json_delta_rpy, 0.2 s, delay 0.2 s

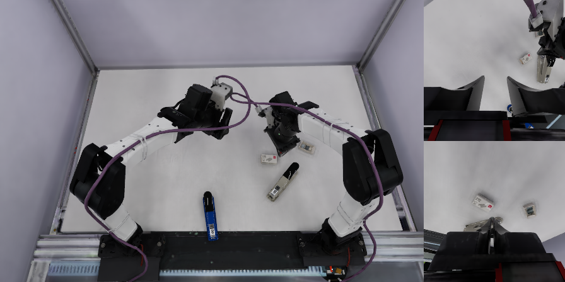R 297 -179 65, 19 12 -98, 49 -87 -1, 5. L 352 28 155, 52 -54 -66, -63 -76 13, 58. Camera -167 28 963, 50 3 -87, 0 -100 -3

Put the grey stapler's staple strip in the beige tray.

{"right": {"position": {"x": 6.3, "y": -24.0, "z": 4.0}, "rotation": {"roll": 0.1, "pitch": 0.1, "yaw": -10.9}, "grip": 0.00}, "left": {"position": {"x": -10.6, "y": -28.6, "z": -20.2}, "rotation": {"roll": -2.3, "pitch": -2.9, "yaw": -9.2}}}
